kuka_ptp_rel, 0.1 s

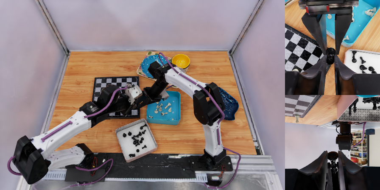R joints 35 119 99 -67 -41 94, 253 45 144, -36 55 -75, -84 -54 1, 18. L joints -41 62 45 -16 12 13, 235 68 178, 49 -69 -54, -84 -53 -8, 12. Camera -169 11 958, 51 2 -86, 2 -100 -2

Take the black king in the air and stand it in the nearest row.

R: GRIP(42.1)
L: GRIP(0.0)
